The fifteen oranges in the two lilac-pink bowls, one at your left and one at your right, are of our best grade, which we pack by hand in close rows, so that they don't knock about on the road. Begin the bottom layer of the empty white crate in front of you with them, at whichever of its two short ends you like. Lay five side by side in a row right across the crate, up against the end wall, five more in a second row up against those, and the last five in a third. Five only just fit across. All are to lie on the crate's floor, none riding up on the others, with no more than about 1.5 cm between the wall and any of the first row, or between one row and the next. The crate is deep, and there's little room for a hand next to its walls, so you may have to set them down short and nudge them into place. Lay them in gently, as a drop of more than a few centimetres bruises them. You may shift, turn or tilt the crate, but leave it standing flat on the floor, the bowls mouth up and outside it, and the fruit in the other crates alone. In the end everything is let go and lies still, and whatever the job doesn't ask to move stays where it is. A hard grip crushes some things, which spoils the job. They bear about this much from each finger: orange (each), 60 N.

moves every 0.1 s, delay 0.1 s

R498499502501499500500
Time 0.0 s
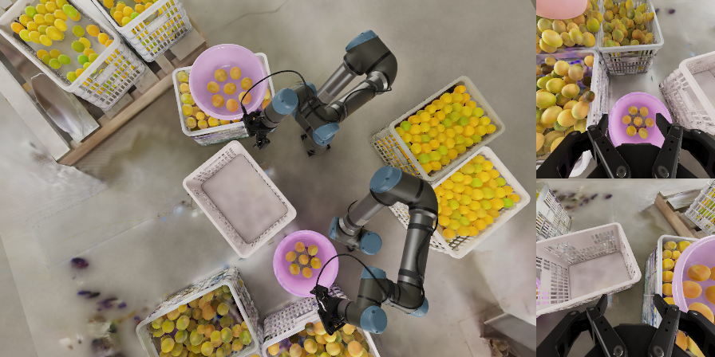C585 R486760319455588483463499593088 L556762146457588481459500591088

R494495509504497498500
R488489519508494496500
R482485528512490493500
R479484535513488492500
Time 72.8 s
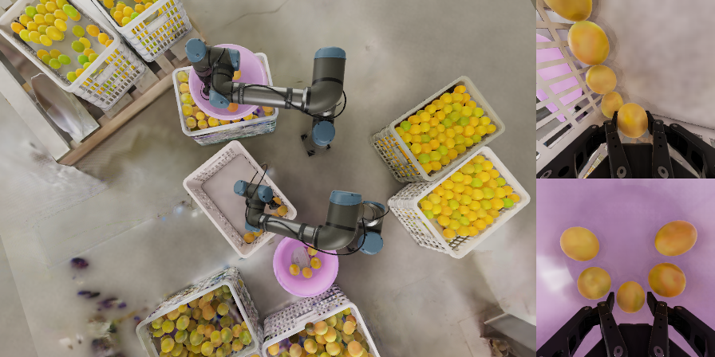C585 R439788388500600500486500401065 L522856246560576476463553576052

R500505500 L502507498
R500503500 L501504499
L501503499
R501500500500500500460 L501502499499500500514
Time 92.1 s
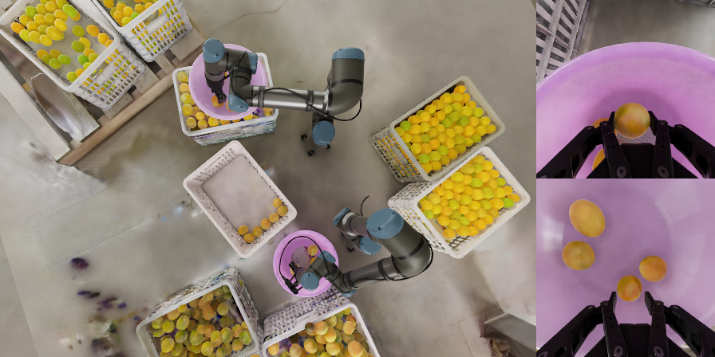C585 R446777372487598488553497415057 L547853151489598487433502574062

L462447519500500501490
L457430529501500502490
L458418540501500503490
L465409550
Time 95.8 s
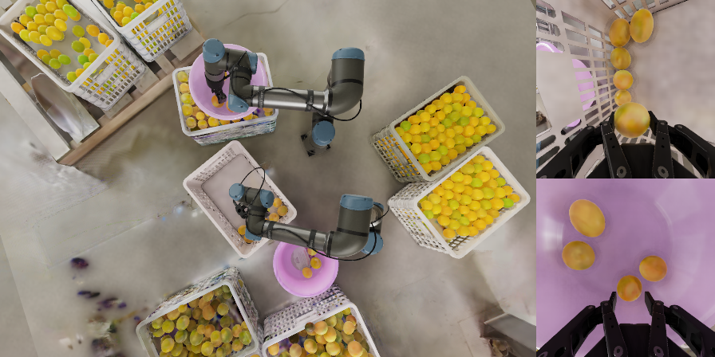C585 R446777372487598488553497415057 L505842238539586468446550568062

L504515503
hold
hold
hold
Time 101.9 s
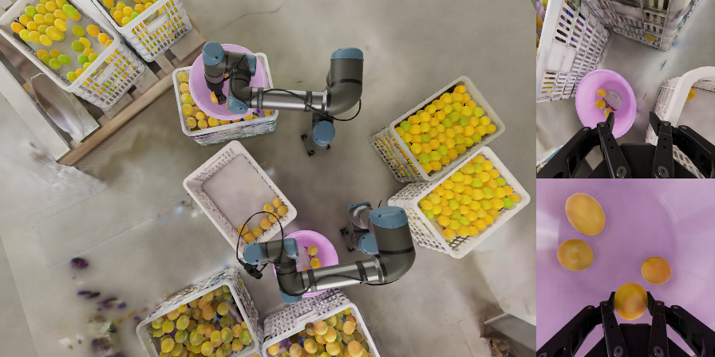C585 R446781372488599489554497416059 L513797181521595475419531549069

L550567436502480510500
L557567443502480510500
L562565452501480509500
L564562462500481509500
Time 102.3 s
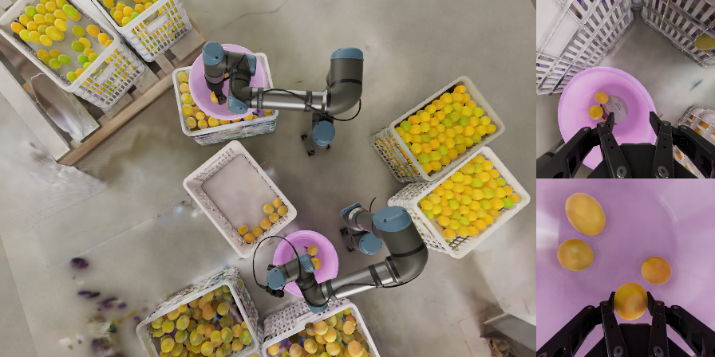C585 R446781372488599489554497416059 L531822159515597482406519528069

L563556472500482508500
L559550481499484508500
L552542489499486507500
L544534495499489506500
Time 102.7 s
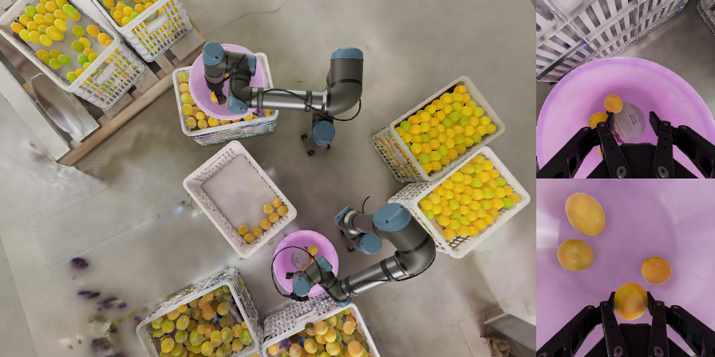C585 R446781372488599489554497416059 L553842149508598484401509506069

L532524499499491504500
L520514500499495502500
L508506501
L503502500
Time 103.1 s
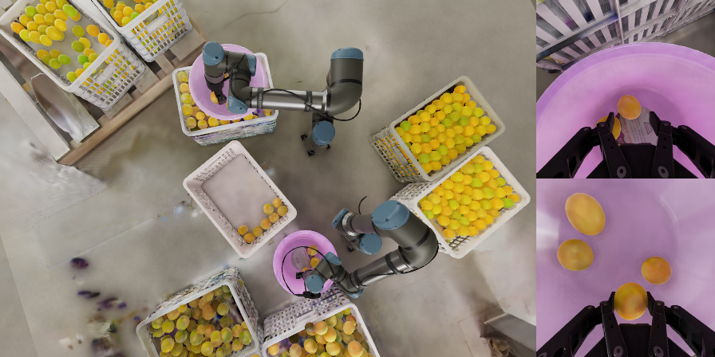C585 R446781372488599489554497416059 L564850148505598483400505496069

hold
hold
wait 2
R499492496499499500490
R498471487497497499490
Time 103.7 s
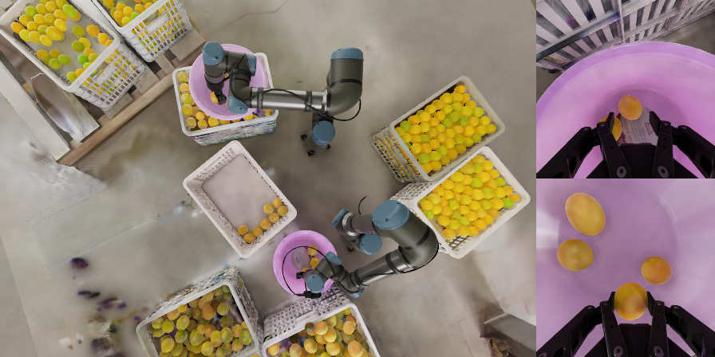C585 R446780371488599488554497416059 L564850148505598483400505496069

R498443475495495498490
R502424465493494497490
R508419463493493497490
R513430467494494497490
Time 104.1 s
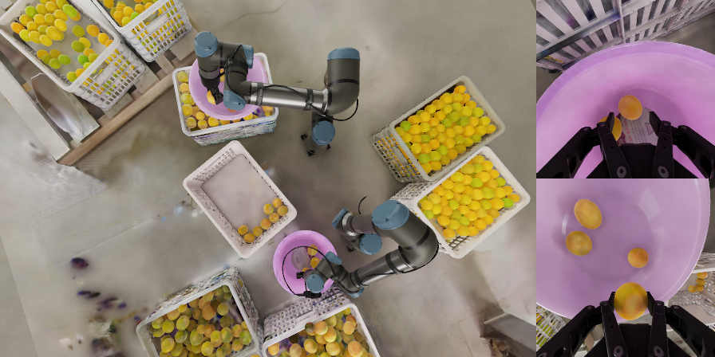C585 R446760363491598482558490419059 L564850148505598483400505496069

R511453477496495498490
R506479488498498499490
R501496496
hold
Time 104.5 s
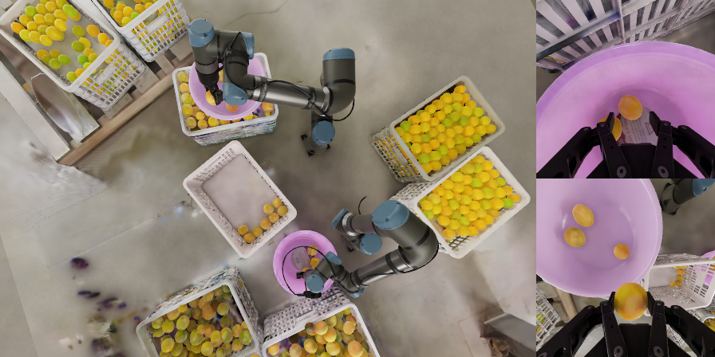C585 R450744356494597477562485423059 L564850148505598483400505496069

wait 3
R496506490499500500490
R489520462497499499490
R483541422495498497490
R485560384493496494490
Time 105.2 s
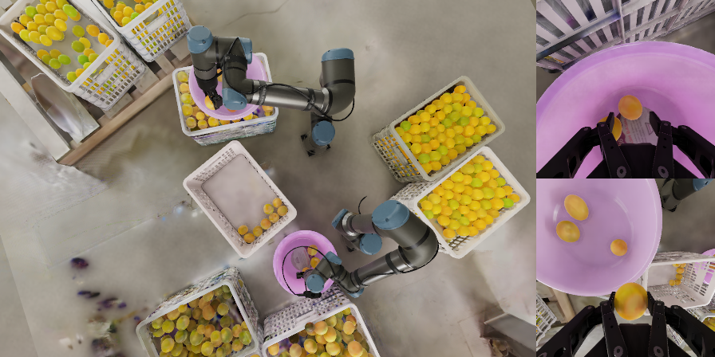C585 R447748348495597475562483424059 L564850148505598483400505496069

R497573360492496492490
R504549405494497495490
R518553403495497494490
R532556400495497493490
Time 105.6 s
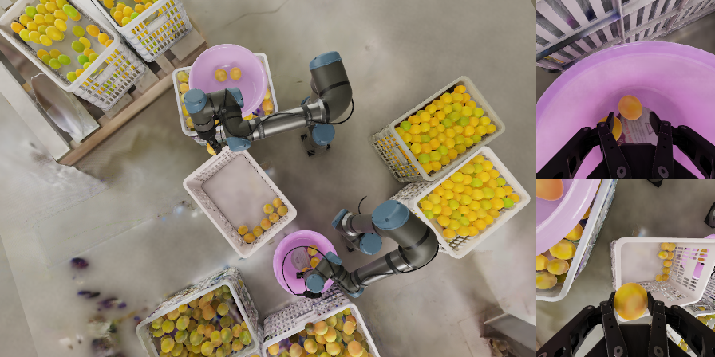C585 R446770307503594467564472428059 L564850148505598483400505496069

R531551410496497492490
R536543428496497493490
R536535441497497494490
R539538439498497494490
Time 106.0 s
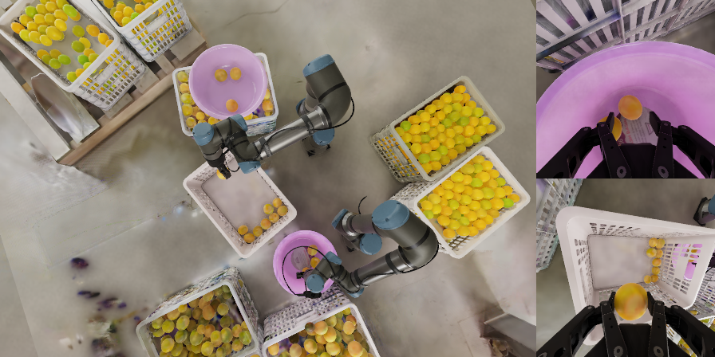C585 R458787278513592462564463432059 L564850148505598483400505496069

R518515474
R505504494
hold
hold
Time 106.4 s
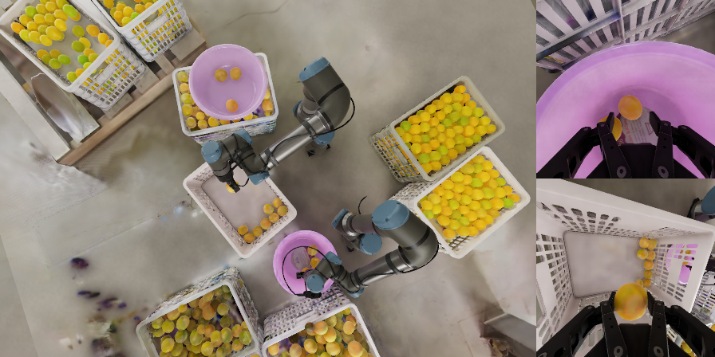C585 R465794267517591462563460434059 L564850148505598483400505496069

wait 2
R499511488499500499490
R499541457499500495490
R507583418499500489490
R522616393500499485490
R521584427500499490490
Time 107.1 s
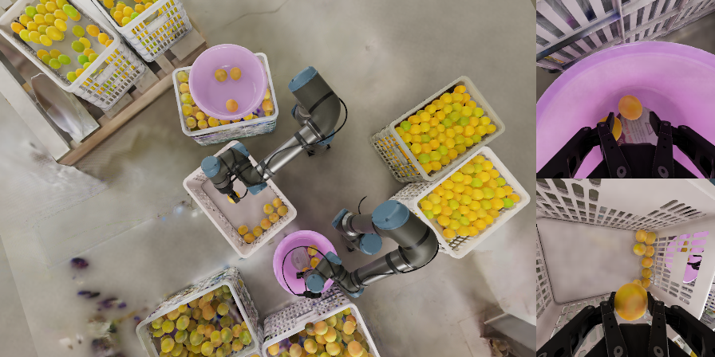C585 R466811249524589461560455434059 L564850148505598483400505496069

R531583435501499490490
R536578445502500491490
R541582444502499490490
R522540476501500495490
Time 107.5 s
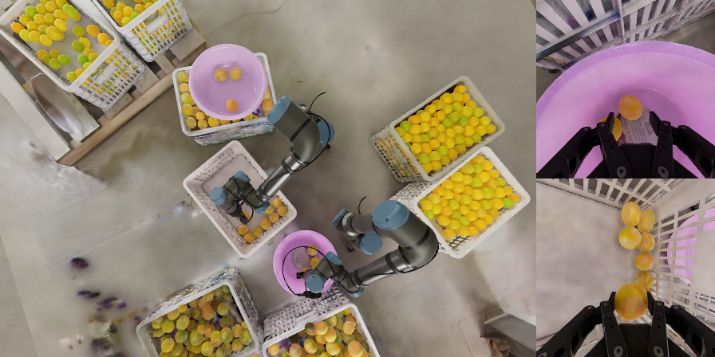C585 R478843223535586462554448434059 L564850148505598483400505496069

R506511495
hold
hold
hold
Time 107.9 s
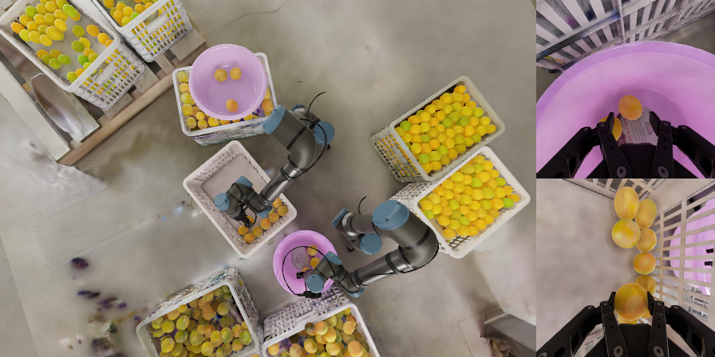C585 R482849220538585462553447434059 L564850148505598483400505496069

L500505499
L500510498501499501500
R501506498 L501513498
R503511496 L501512498
R504514494 L501510499
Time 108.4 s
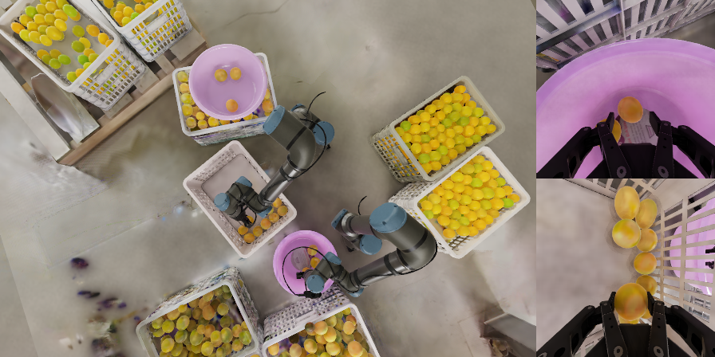C585 R482850220538585462553447433059 L564853148505599484400504495069

R505514493 L500512498
R504513493 L500515498
R503510494 L501514498
R503509495 L501512499
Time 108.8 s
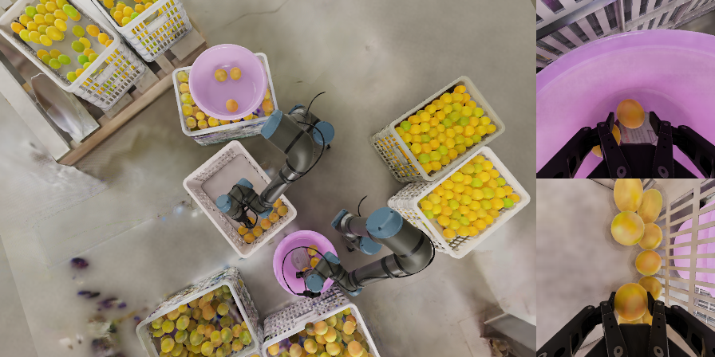C585 R483855218538585462553447433059 L564858147505599484400504495069

R503510495 L501511499
R503509496 L500511499
R502507497 L501509499
R501504498 L500505500
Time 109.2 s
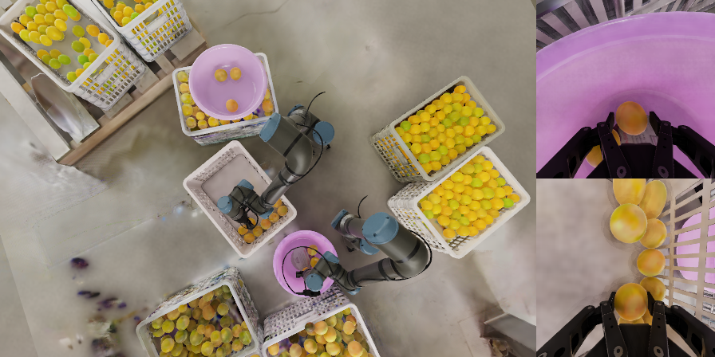C585 R484858216538585462553447433059 L565861146505599484400504495069

R501503498 L500504500
R501501498500500500514 L500501500500500500460
R501500499500500500507 L500500500500500500460
R500500499500499500507 L500498501500500500460
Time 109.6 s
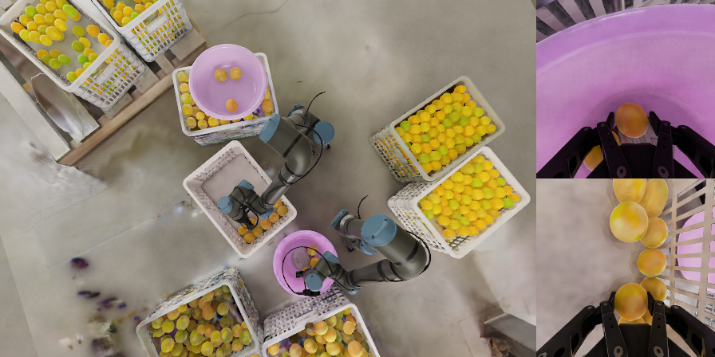C585 R484859216538585462552447433061 L565862146505599484400504495062

L500498501500500500460
L500497501500500500460
L499497500500500500460
L499497500500500500460
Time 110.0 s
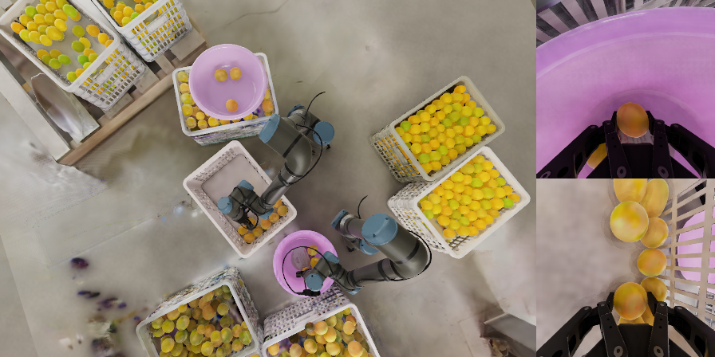C585 R484859216538585463553447434065 L565862146505599484400504495054

L499496500
R499495502 L499492501
R497491505 L498488502
R495486507 L498486502
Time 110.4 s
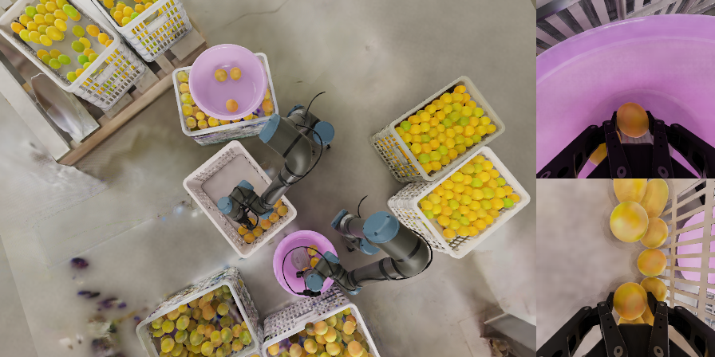C585 R484858216538585463553447434065 L565860147505599484400504495054

R494485507 L498486502
R494484507 L499486502
R494485507 L498486502
R495489505 L499491502
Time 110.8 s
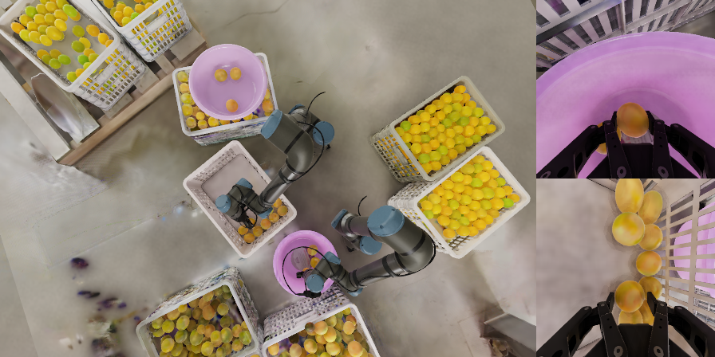C585 R482854218538585463553447434065 L564855147505599484400504495054

R498495502 L499496501
R499498501
hold
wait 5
R489485509500503500500
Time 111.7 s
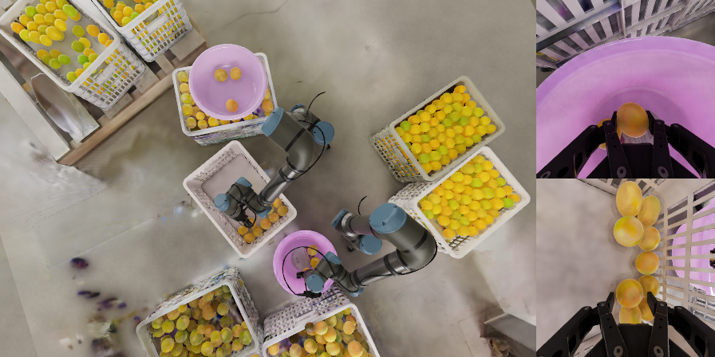C585 R481852219538585463553447434065 L564853148505599484400504495054

R462447536498510501500
R433397576497519502500
R448417563497516502500
R452401583497518502500
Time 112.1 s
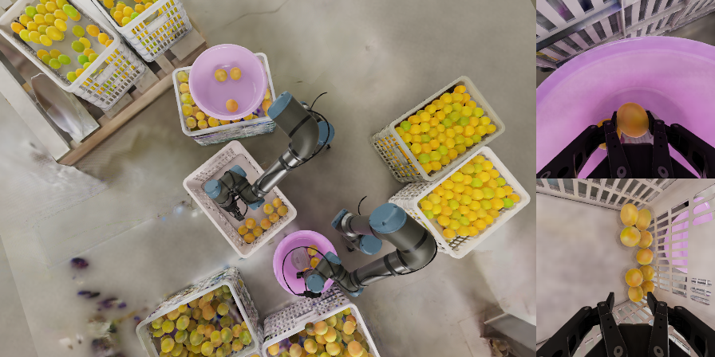C585 R467830235531584456544446428065 L564853148505599484400504495054

R465394600496520502500
R469403591497518502500
R488424576498515502500
R497451551499510501500
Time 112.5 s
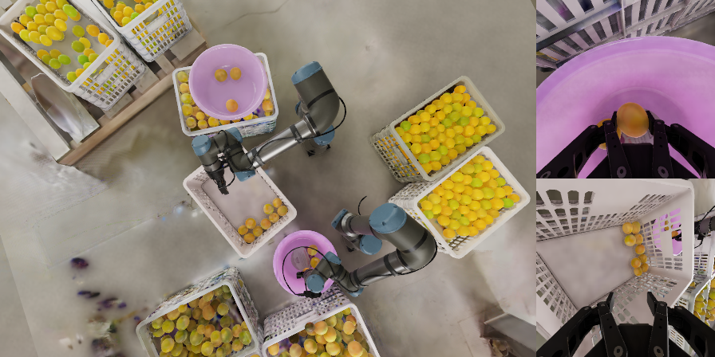C585 R455797265519583447529444422065 L564853148505599484400504495054

R497457544499508501500
R500489511
hold
hold
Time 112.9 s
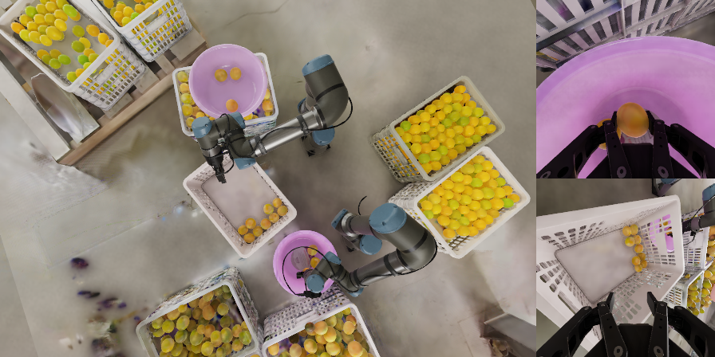C585 R454786277514583445523444421065 L564853148505599484400504495054

hold
R492493513502504500500
R475472549506515501500
R460445600513529501500
R461421642517540501500
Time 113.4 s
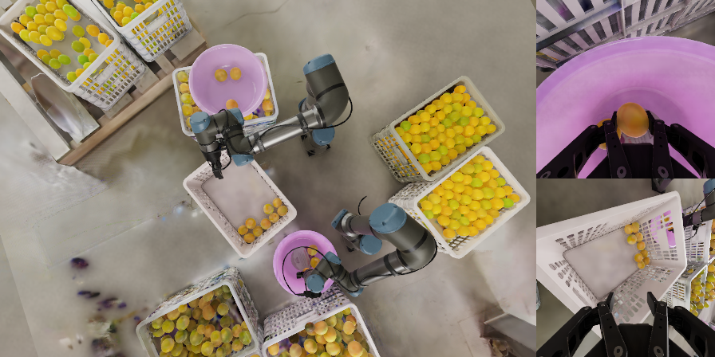C585 R449780287509585448515447416065 L564853148505599484400504495054

R479444602512529500500
R495444604511529500500
R507448598510527500500
R509443603511528500500
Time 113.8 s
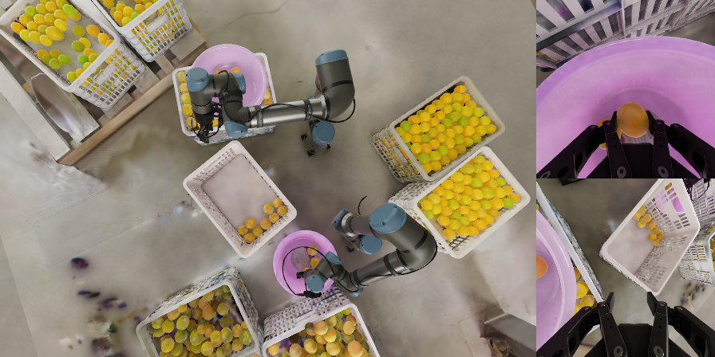C585 R441758327491592463480462410065 L564853148505599484400504495054

R508473548505513500500
R503493512501503500500
hold
hold
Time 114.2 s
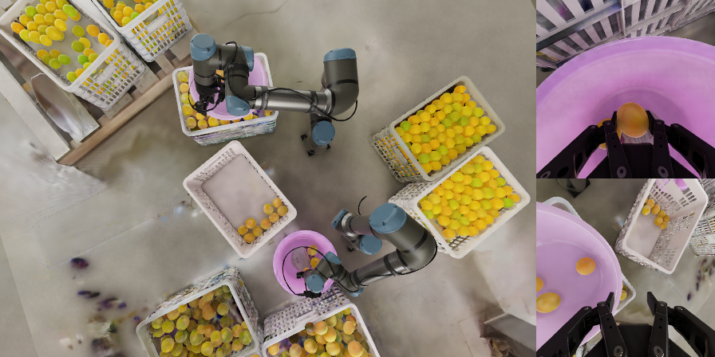C585 R443748346485595471464468412065 L564853148505599484400504495054

hold
hold
R496520536505509496500
R496562615515526488500
R497559608514524488500
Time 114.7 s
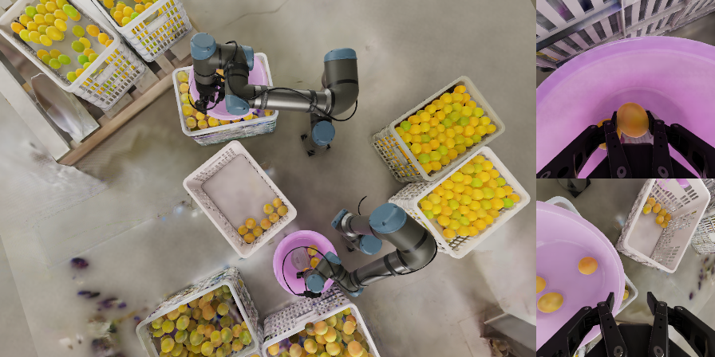C585 R442752353485596476458472414065 L564853148505599484400504495054

R515575642517530484500
R524558615514524487500
R522550599511521489500
R508514527503506497500
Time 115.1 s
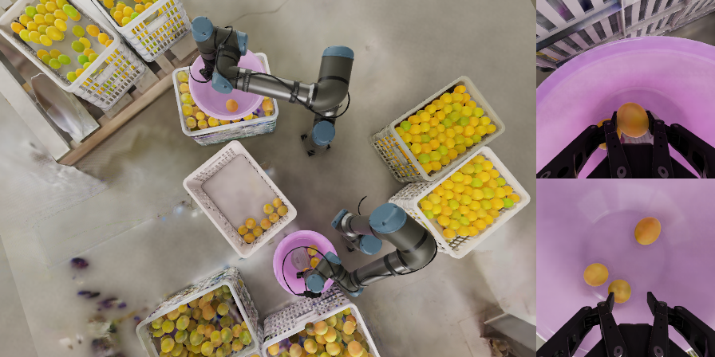C585 R447776400498600499428498431065 L564853148505599484400504495054

hold
hold
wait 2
L491491498500502500490
L470467497499506501490
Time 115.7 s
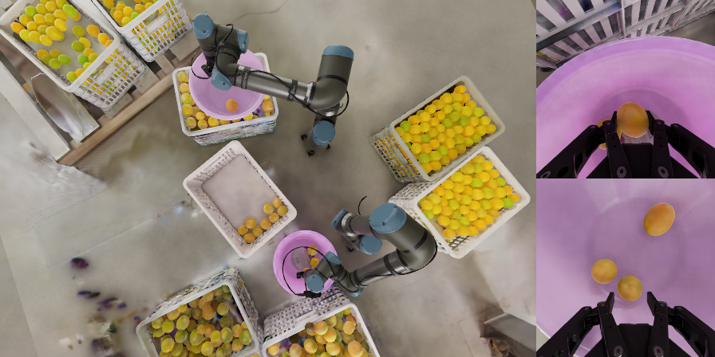C585 R448778404500600500426500433065 L564853148505599484400504495054

L443433500497511502490
L426403511496515503490
L427389526496517503490
L442396534497515503490
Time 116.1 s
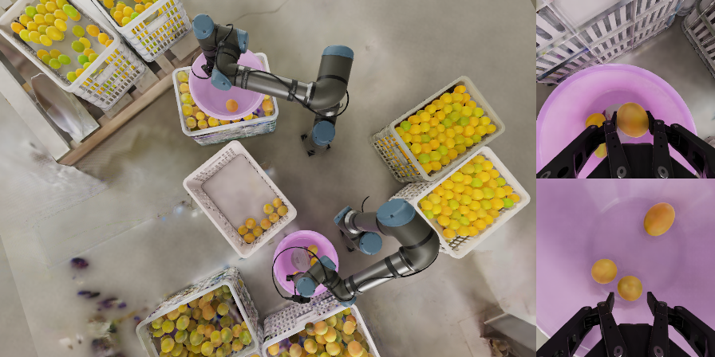C585 R448778404500600500426500433065 L545829149500598480400502509054

L465426529498510502490
L485464515499504501490
L497490504
hold
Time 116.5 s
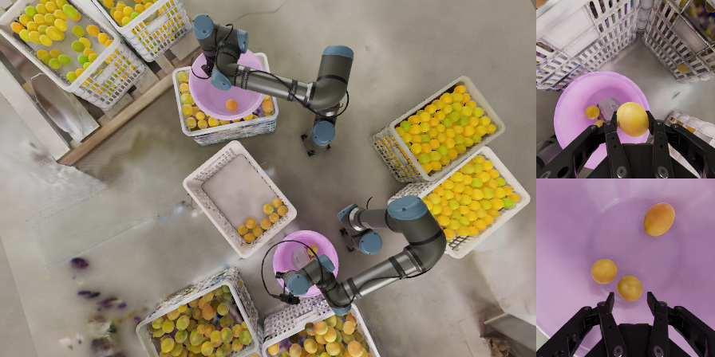C585 R448778404500600500426500433065 L532806158496598479402500520054

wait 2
L497497501
L488492507500502498490
L475485517500503495490
L463479528500505491490
L455474538499505489490
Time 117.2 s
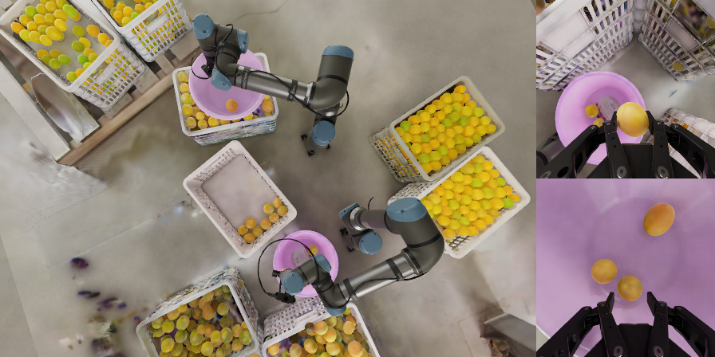C585 R448778404500600500426500433065 L527802162499598478403504523054

L451472548498506488490
L450472557496507488490
L453474564495508488490
L458476568494508489490
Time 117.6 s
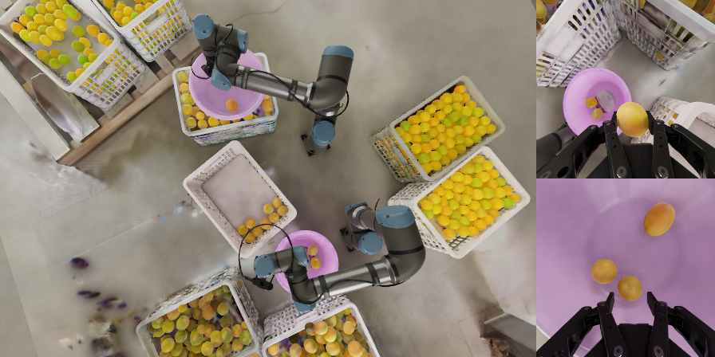C585 R448778404500600500426500433065 L510792179511596475406518530054

L465480567493508490490
L473485561493507492490
L481490549494506494490
L490494532496503497490
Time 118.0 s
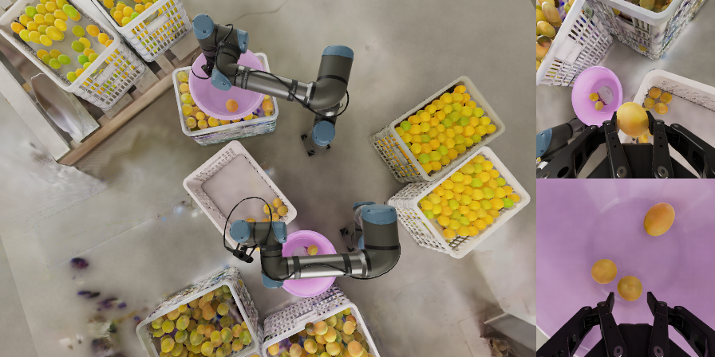C585 R448778404500600500426500433065 L497784202519592466413532536054

L496498514
L499500503
hold
hold
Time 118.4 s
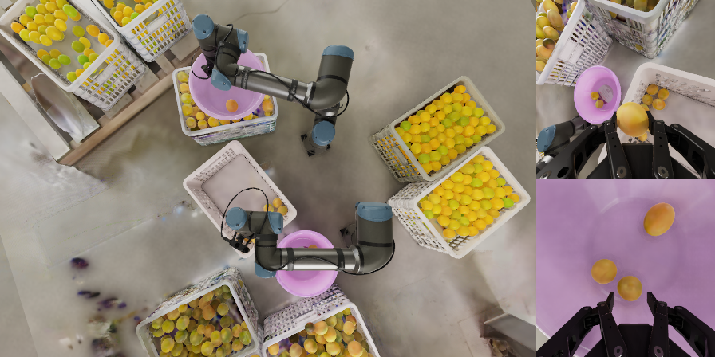C585 R448778404500600500426500433065 L496783208520591463414534537054

hold
L494520506501503497490
L484569523501510489490
L480630543502519480490
L487604535501515484490
L499616538502516483490
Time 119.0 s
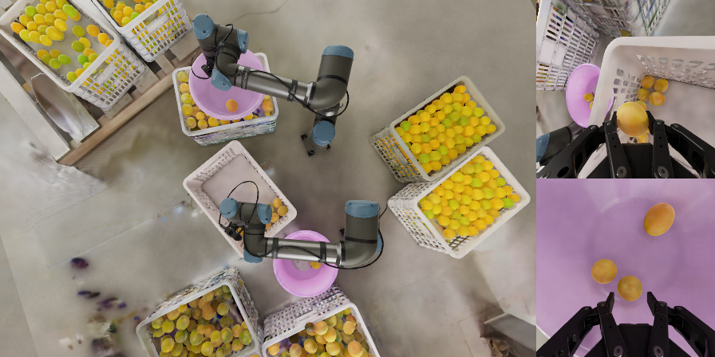C585 R448778404500600500426500433065 L491810216528588461426545549054

L509614537501516483490
L511602533501514485490
L511559518500508491490
L505520505500503497490
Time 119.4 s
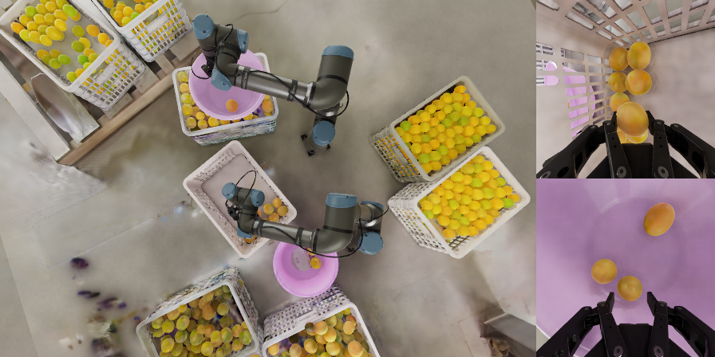C585 R448778404500600500426500433065 L492846228536582457444556561054

L503516505500502498490
hold
hold
hold
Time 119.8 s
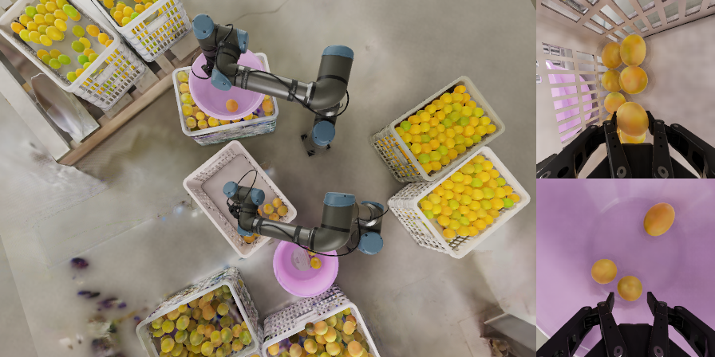C585 R448778404500600500426500433065 L493850229537582456447558562054

hold
R500505500500500500507
R499510500501500499507
R499513500501500499507 L502505497
R499512500 L503510495501501500490
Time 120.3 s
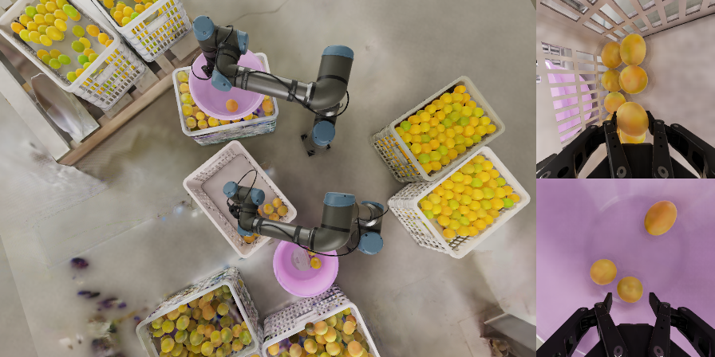C585 R448780404500600500426500433072 L493851229537582456447558562054

R500511500 L504513493
R500513500 L503511493
R500515500 L504511493
R500513500 L503508495
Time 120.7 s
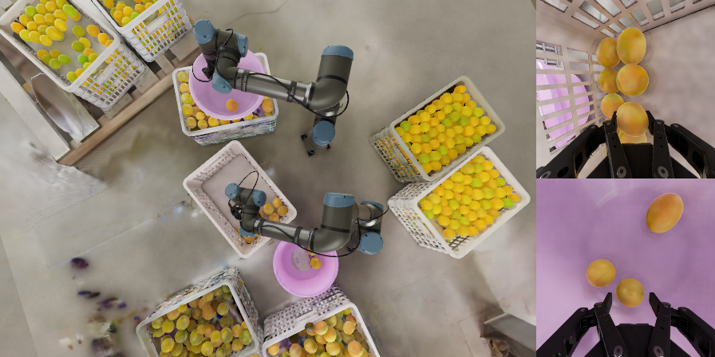C585 R448784404501600500426501433073 L495855227537582457447557563054

R500511500 L503508495
R499511500 L502508495
R500511500 L503508495
R500508500 L502506496
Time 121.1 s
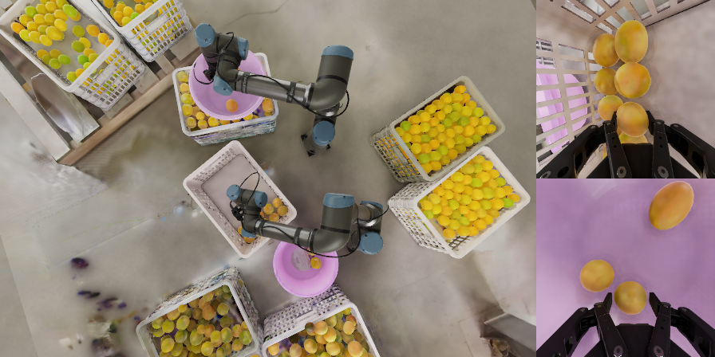C585 R448789404501600501426501433073 L496858226537582457447557563054

R500505500 L501504498
R499503500 L501502498
R499501500500500500460 L501501498500500499514
R500500500500500500460 L501501498500500499507
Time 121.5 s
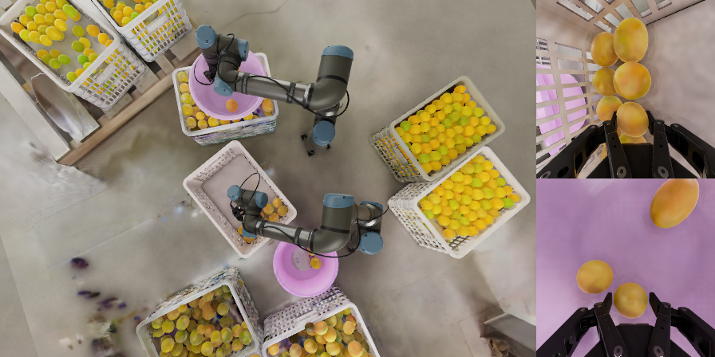C585 R448790404501600501426501433072 L496859225536582457447557563054

R500499501500500500460 L501501498500500499507
R500499500500500500460 L500501498
R500498500500500500460
R500497500500500500460
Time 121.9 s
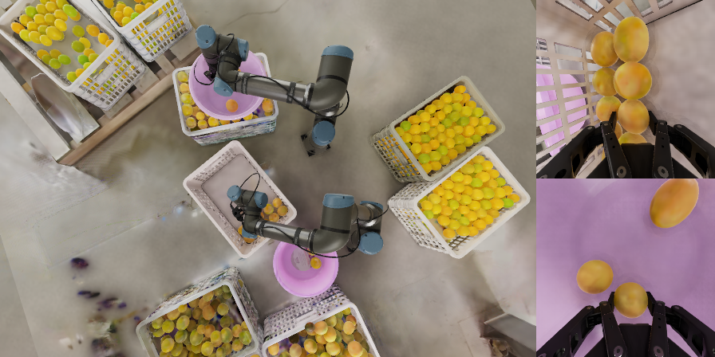C585 R448790404501600501426501433060 L497859225537582457447557563061

R500496500
R500495501
R500492501 L498496502
R500488500 L496491505
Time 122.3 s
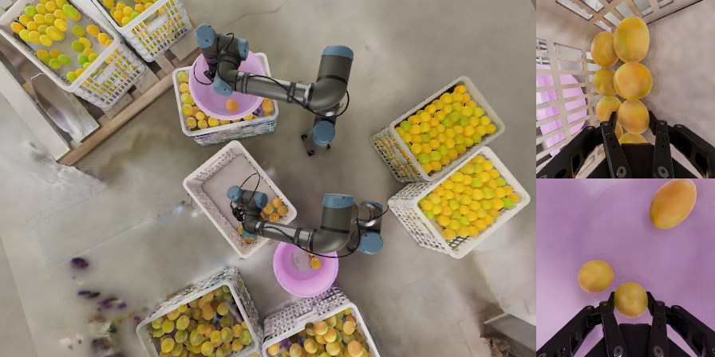C585 R448789404501600501426501433060 L497859225537582457448557563061

R500485500 L494487507
R500485500 L493487509
R500485501 L493487509
R500486500 L494487509
